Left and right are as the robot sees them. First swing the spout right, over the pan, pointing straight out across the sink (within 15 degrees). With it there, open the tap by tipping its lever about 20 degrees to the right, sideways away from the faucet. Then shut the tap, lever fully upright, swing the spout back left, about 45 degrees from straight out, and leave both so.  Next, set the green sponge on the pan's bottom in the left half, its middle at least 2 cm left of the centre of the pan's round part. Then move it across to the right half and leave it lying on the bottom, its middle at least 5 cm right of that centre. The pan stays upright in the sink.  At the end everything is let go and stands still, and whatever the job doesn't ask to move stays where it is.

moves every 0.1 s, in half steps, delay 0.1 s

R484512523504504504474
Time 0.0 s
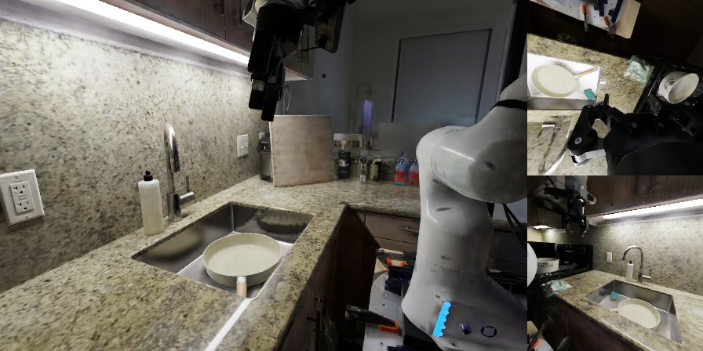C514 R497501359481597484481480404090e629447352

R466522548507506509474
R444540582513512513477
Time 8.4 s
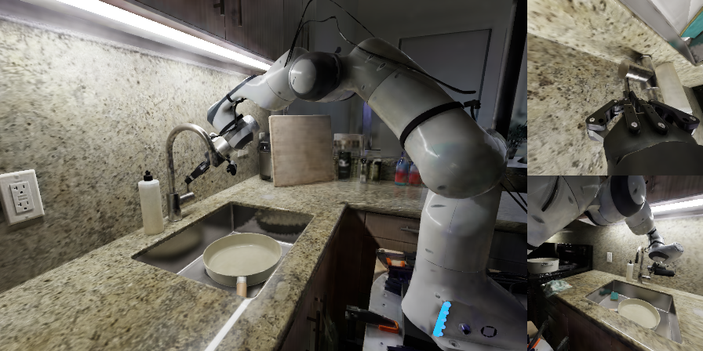C514 R421562495424565491507494400012e537477414

R512512529454502525490
R512514529452500525490
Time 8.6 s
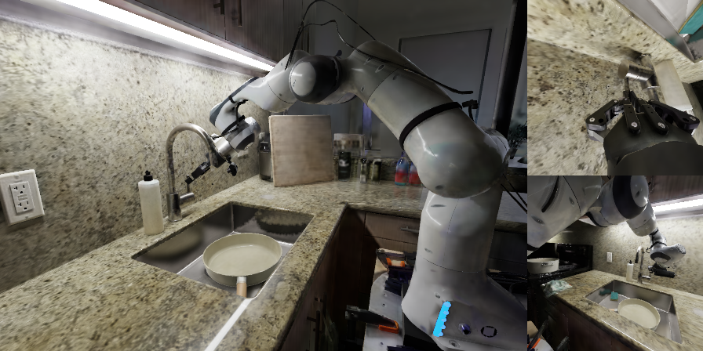C514 R422563496422562487506488401012e538479416

R510514527456500523490
R507508519471500516490
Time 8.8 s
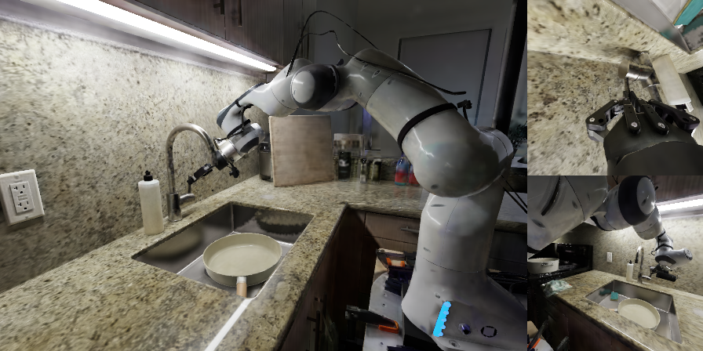C514 R423564498419556481507477403012e540483420

R505504512483500511490
R501500508493500508490
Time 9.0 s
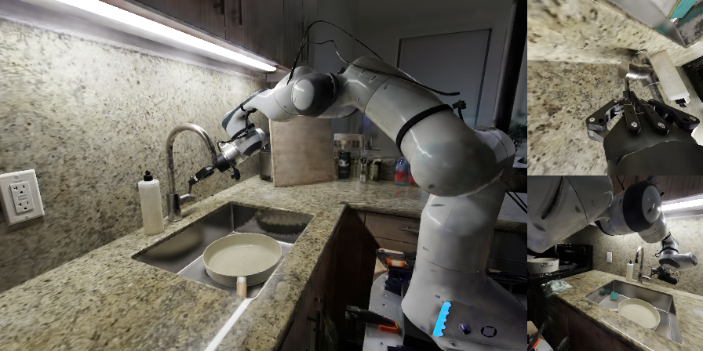C514 R423565499417551477508470405012e541487423

R502498506
R502498506
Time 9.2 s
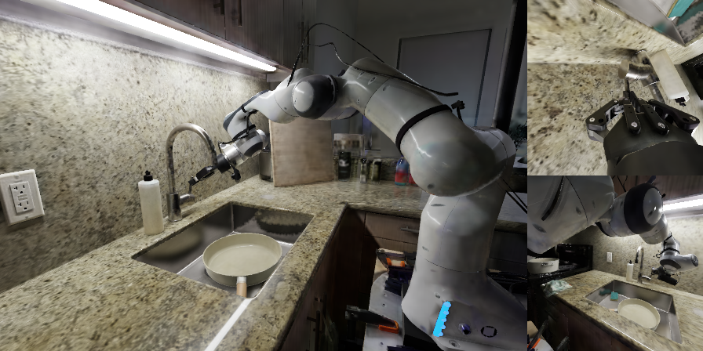C514 R423565499417550476508468405012e541488424

R502498506
R502498506
R500498506
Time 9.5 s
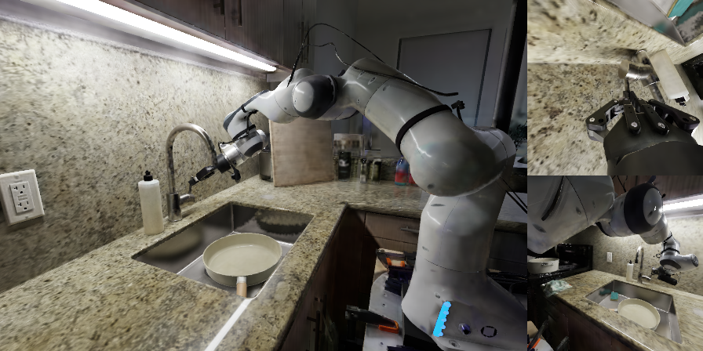C514 R423565499417550476508468406012e541488424

R500498504
R500498504
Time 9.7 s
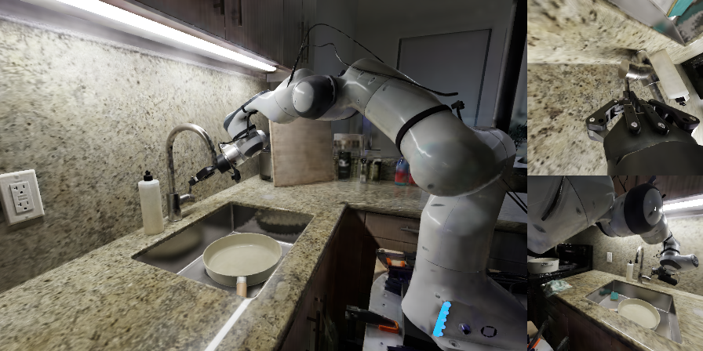C514 R423565499417550476508468406012e541488424

R500498504
R503494492512500497490
R504492478527500490490
R507488464541500483490
R510484447552500476490
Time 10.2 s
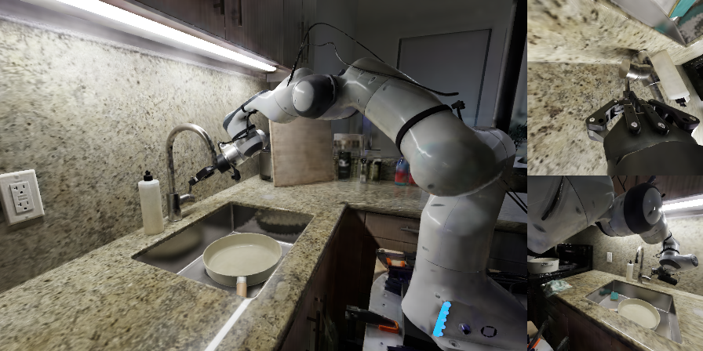C514 R423565499417552478508471404012e541486423

R511484437556498474490
R513486431556498472490
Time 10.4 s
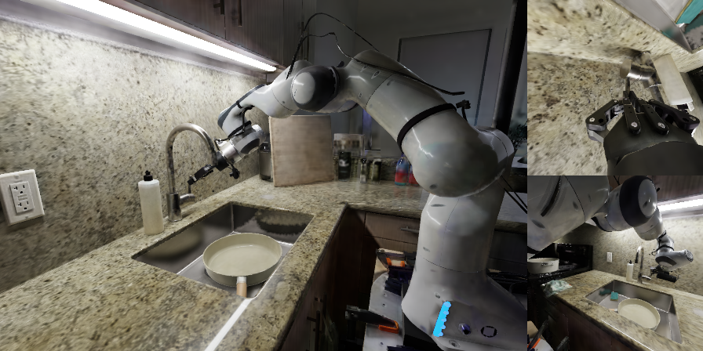C514 R422564498420558485506482402012e539482419

R517492435544496477490
R521496439531496482490
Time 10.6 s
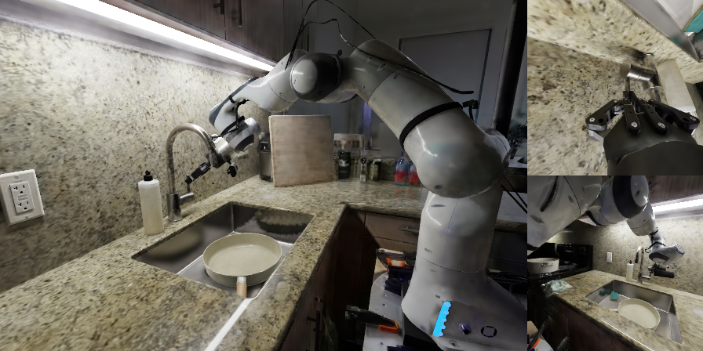C514 R421562496423564495504496400012e538476414

R524500448517494487490
R527504454507492492490
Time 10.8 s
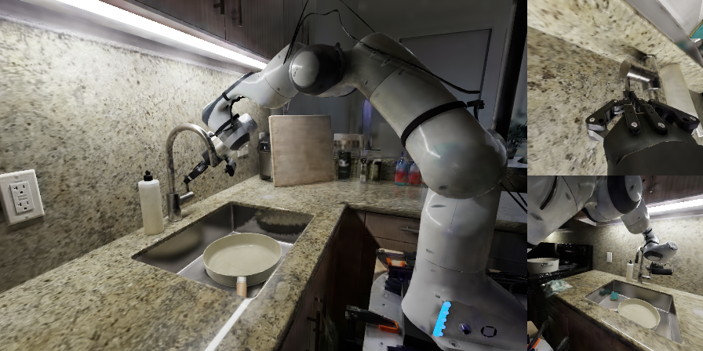C514 R421562494425567501502504400012e537474410

R525504454502490494490
R525504454500490494490
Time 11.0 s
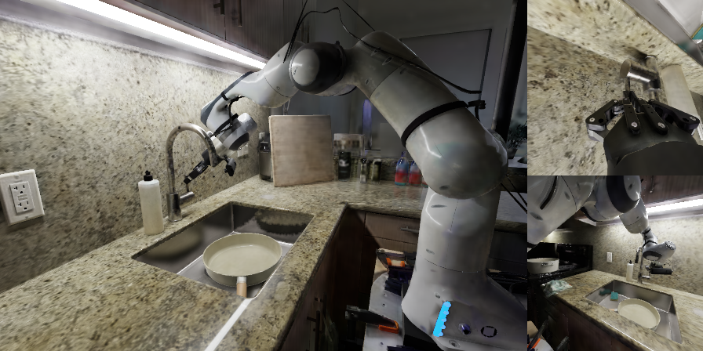C514 R421562494426567503501506400012e537473410

R525504454500490494490
R525504454500490494490
R525504454500490494490
R525504454500490494490
R512502477500494496540
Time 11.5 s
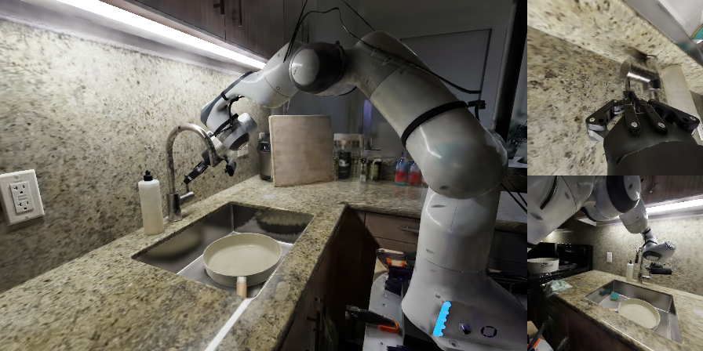C514 R421562494426567503501506400012e537473410

R500500502500500500540
R514498501496496500540
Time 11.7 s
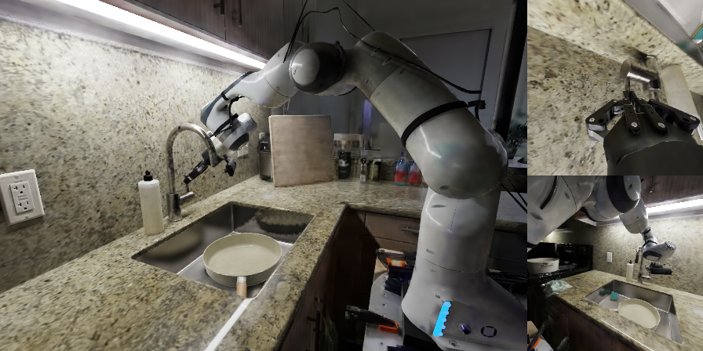C514 R421562494426567503501506400017e537473410

R528496504492494499540
R560492504490492499532
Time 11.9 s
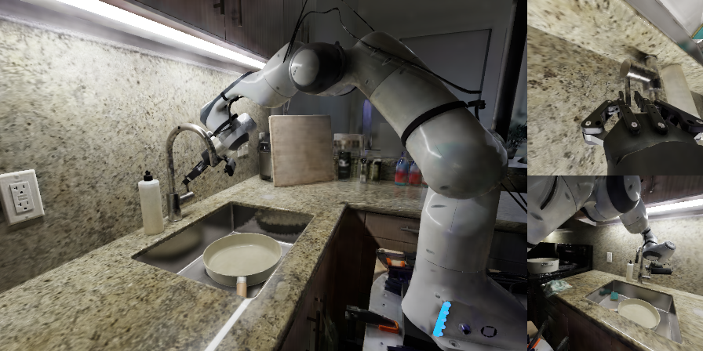C514 R421562494426567503501505400037e537473410

R586488502490490499522
R623476491492492499513
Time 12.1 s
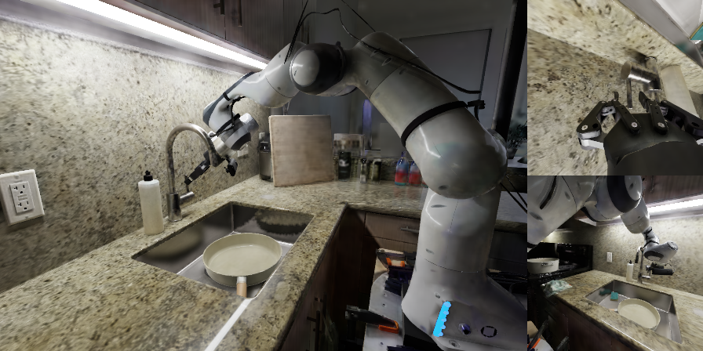C514 R423562496426567501502503400056e538473411

R653466471496494498500
R667452440496500496500
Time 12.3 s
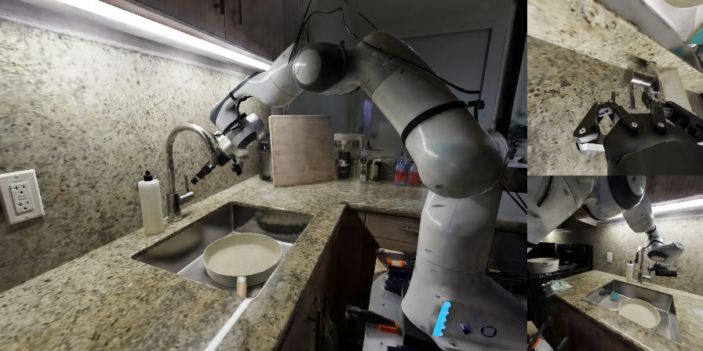C514 R430562499426567500502502400064e541471412

R671438412498506494500
R673432390498510494500
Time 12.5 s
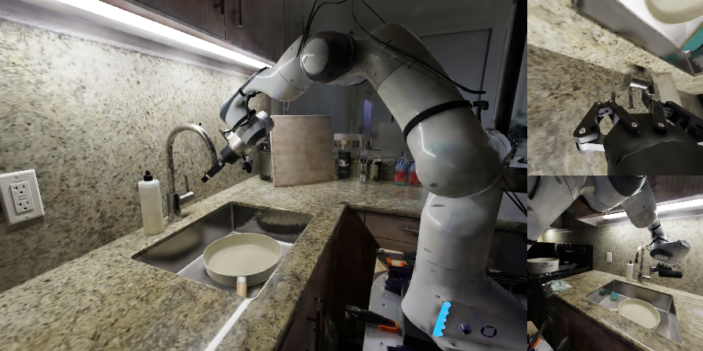C514 R440560499427568501500502400064e545465410

R675432383500512494500
R674436374501516492500
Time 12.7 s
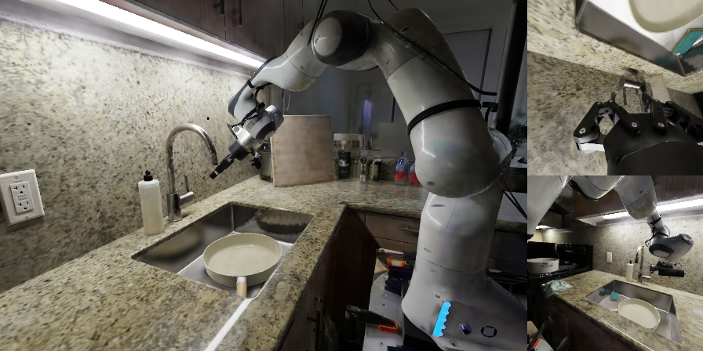C514 R449556495428569503497501400064e551457405

R670438370501520490500
R637438350499524488500
